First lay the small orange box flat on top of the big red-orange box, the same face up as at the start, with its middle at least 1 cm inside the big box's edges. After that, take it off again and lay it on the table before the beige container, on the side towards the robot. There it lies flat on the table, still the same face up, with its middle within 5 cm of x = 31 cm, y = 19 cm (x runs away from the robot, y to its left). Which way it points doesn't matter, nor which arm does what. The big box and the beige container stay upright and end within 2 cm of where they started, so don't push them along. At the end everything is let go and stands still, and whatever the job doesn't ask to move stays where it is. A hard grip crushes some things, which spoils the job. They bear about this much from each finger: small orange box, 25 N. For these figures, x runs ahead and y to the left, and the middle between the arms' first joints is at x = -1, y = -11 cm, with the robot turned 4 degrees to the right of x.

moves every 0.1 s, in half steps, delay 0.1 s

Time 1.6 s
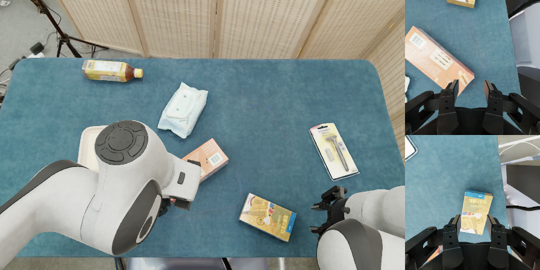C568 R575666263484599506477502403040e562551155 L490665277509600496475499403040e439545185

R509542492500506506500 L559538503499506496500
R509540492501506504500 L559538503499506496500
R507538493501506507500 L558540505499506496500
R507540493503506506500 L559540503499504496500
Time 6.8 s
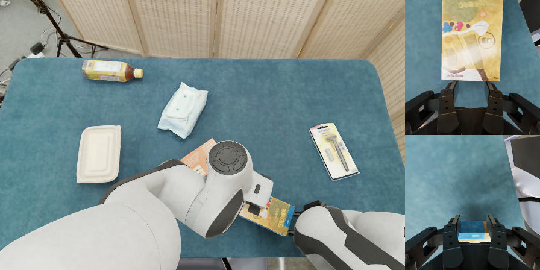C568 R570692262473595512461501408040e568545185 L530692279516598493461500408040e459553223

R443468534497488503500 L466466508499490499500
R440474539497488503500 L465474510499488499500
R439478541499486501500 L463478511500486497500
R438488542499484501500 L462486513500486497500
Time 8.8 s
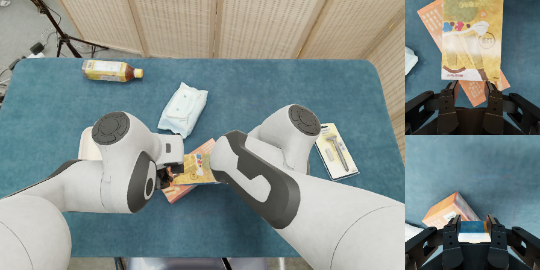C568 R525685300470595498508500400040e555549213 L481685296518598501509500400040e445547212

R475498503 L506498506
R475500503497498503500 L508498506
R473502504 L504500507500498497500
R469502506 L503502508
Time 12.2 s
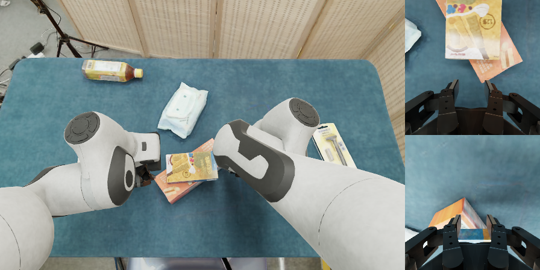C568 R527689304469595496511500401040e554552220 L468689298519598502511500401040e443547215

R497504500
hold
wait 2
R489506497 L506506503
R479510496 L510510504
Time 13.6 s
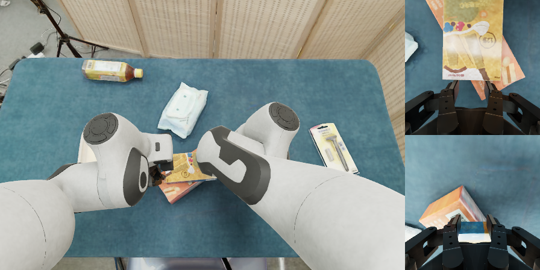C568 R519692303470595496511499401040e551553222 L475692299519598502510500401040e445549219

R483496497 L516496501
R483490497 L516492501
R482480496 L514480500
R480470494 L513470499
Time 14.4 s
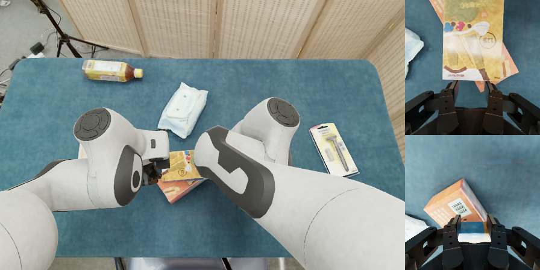C568 R516685303470595497511500401040e553551218 L473685298519598502511500401040e443547213

R486498494 L518500499
R484498496 L517500500
R483496497 L517498500
R483496497 L517498500
R483496497 L517498500
R483496497 L517498500
R466496489 L499498493
R449496480 L482498484
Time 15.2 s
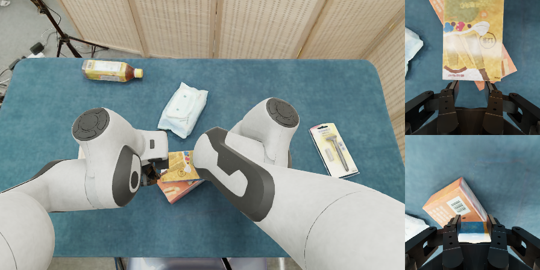C568 R516686302470595496510500401040e552550217 L473685298518598502511500401040e443547212

R429496471 L461496474
R424496469 L456494470
R424496466 L455494469
R422496467 L455496469
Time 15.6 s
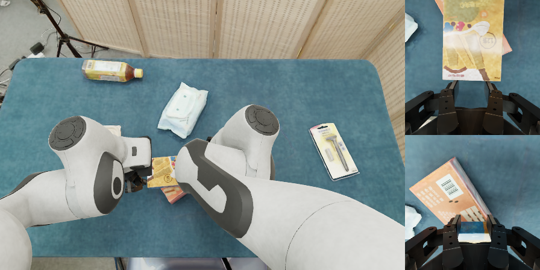C568 R505686298470595496511499401040e550550216 L462685293518598502511500401040e441546207

R422494467 L453496470
R422494467 L453496470
R424496466 L455494469
R424496466 L455494469
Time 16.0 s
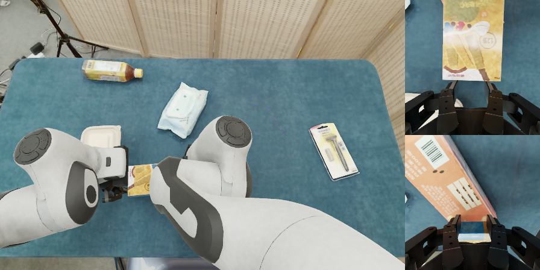C568 R491685291470595496511499401040e547550214 L447685286518598502511500401040e438545200

R422498467 L453496470
R421498468 L453496470
R422498470 L453496470
R424496469 L455496471
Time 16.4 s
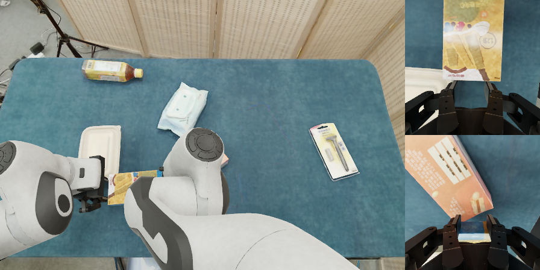C568 R479686285470595496511499401040e544551214 L436685281518598502511500401040e436544195

R424496469 L453496470
R422496467 L453498470
R422496470 L453496470
R424496469 L453498470
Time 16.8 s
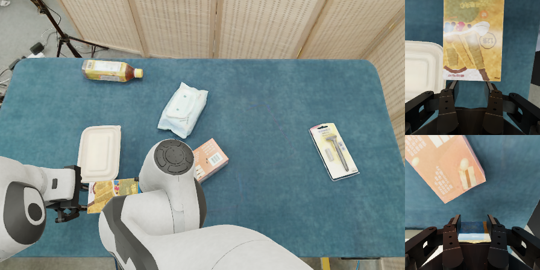C568 R466686279470595496511499401040e540552214 L423685275518598502511500401040e434544191

R424498469 L453498470
R422498467 L455500469
R427512471 L458514472
R435520474 L466524474
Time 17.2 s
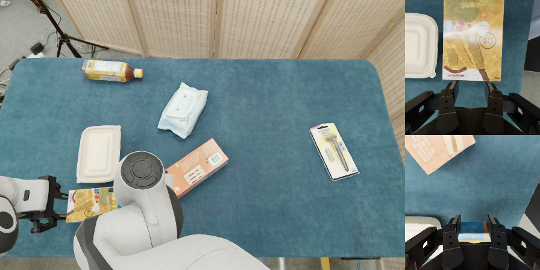C568 R454686273470595496511499401040e535554214 L410685269518598502511500401040e433545189

R453518484 L485522484
R468518490 L499524493
R475518494 L504528496
R473524493 L504534493
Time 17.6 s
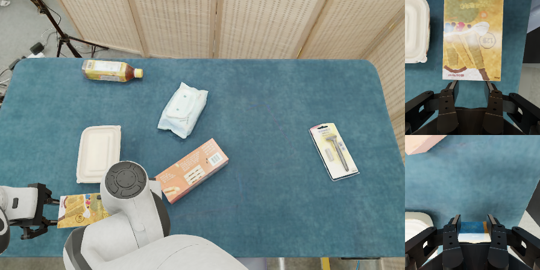C568 R448691271470595496511499401040e531557217 L404690266518598502511500401040e431545193

R473520496 L504528496
R479504498 L510512499
R483502497 L513510499
R483506497 L514512497
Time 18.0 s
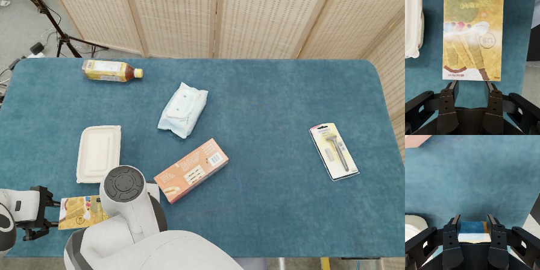C568 R446696270470595496511499401040e528559219 L402694265518598502511500401040e429545199

R483510497 L514518497
R483512497 L513518499
R483508497 L514516500
R483506497 L513514499
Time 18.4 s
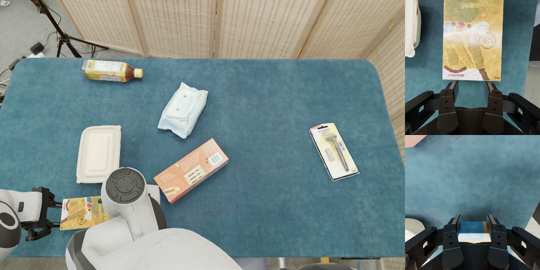C568 R446699270471595496511499401040e527560221 L402697265518598502511500401040e428545203

R483500497 L516508499
R484494499 L514502500
R484492499 L516500499
R484494499 L516500499
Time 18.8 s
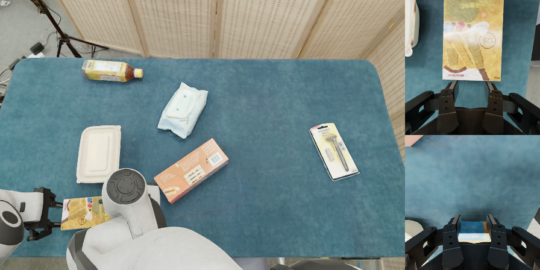C568 R446700270470595496511499401040e526561222 L402698265518598502511501401040e428546205

R486494497 L517500497
R486494497 L517500497
R486494497 L517500497
R486494497 L517500497
R486504497 L517512497
R484514496 L517520497
R483514497 L516522499
R483510500 L514516500
R483504500 L514512500
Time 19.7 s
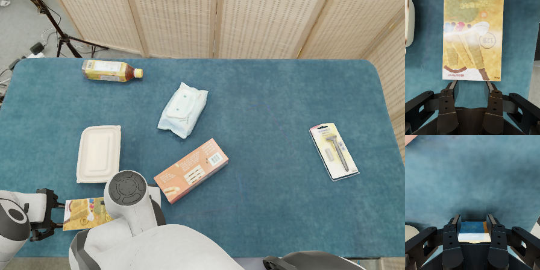C568 R446703270471595496511499401040e524563223 L402702265518598502511500401040e428547210

R484508499 L516516499
R484506499 L516514499
R484504499 L516512501
R484504499 L514512500
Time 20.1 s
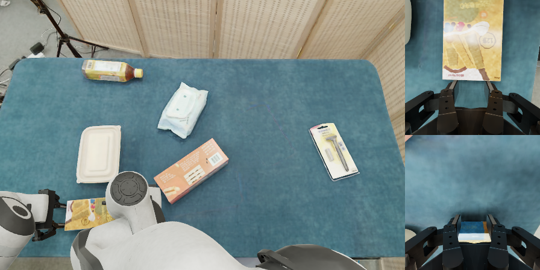C568 R446706270471595496511499401040e524564224 L402704265518598502511500401040e428547214

R484504499 L516510499
R484504499 L517506500
R484502499 L517502500
R486502497 L516502499
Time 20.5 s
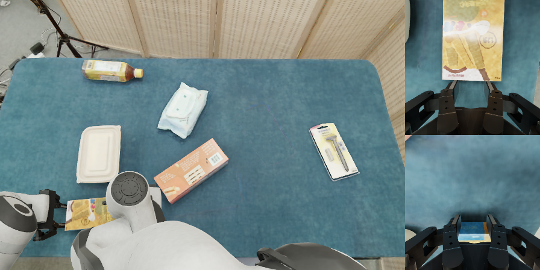C568 R446706270470595496511499401040e524564225 L402705265518598503511501401040e428548215

R486502497 L516502499
R486502497 L516502499
R486502497 L516502499
R486502497 L516502499
R493502499 L510502499
R499502499 L503502497
R508500500 L492500497
R521498502 L480498494
R527482502 L475482494
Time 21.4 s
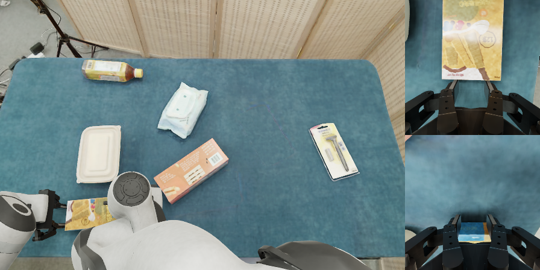C568 R446706270469595496511499401040e524564225 L401705265519598502511500401040e428548215

R524466502 L479470496
R517444497500498500520 L487446499500498500520
R517434497500498500520 L487434496500498500520
R520422500500500500540 L487420493500500500540
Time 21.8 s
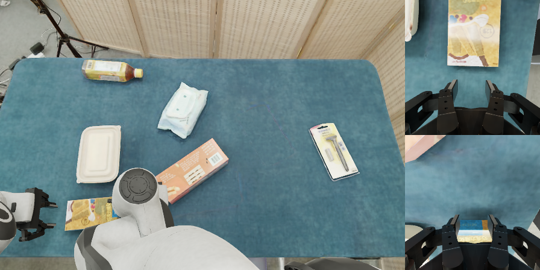C568 R450698270469595496511500401048e530559221 L397698265518598502511500401047e427546205

R518416499499500499533 L487416493499500499534
R517416497499500499524 L489414494499500499525
R517418500500500497515 L490416499497500500517
R511456500501500499506 L494452497497500500509
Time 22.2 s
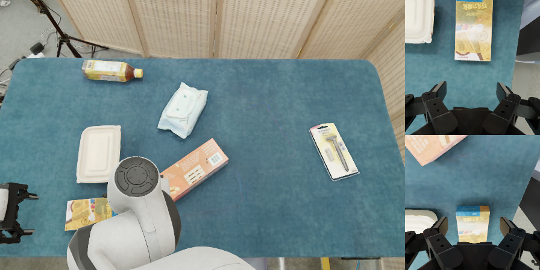C568 R454678271469595497511500401085e538551211 L393678264519598503511500401084e431545185

R506490497 L501488496
R503512497 L503510497
L501504501
R500496500
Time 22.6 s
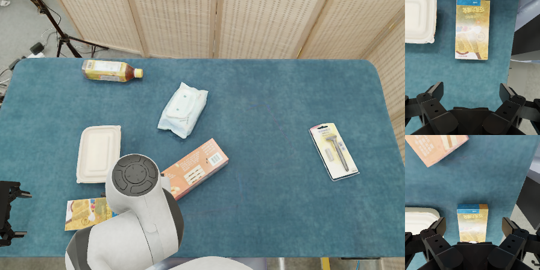C568 R454677271469595497511500401085e540550208 L393676264519598501511499401085e433545181

hold
hold
hold
hold
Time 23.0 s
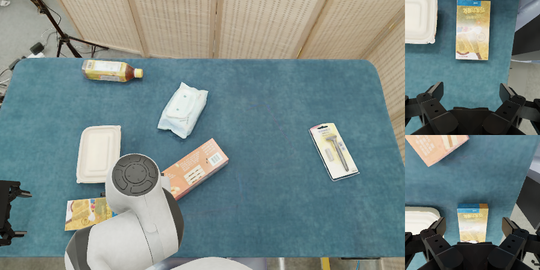C568 R454677271469595497511500401085e541550208 L393676264519598501511499401085e433545181

hold
hold
hold
hold
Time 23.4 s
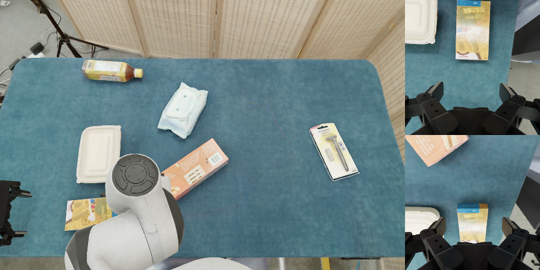C568 R454677271469595497511500401085e541550208 L393676264519598501511499401085e433545181

hold
hold
hold
hold
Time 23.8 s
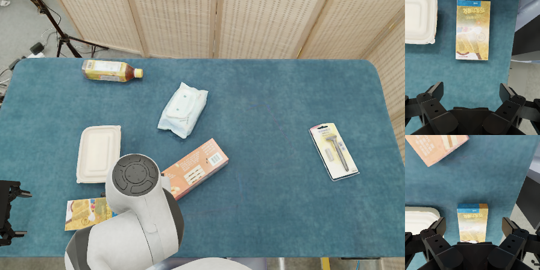C568 R454677271469595497511500401085e541550208 L393676264519598501511499401085e433545181

hold
hold
hold
hold
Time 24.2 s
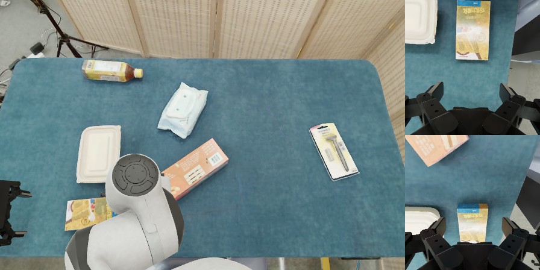C568 R454677271469595497511500401085e541550208 L393676264519598501511499401085e433545181

done
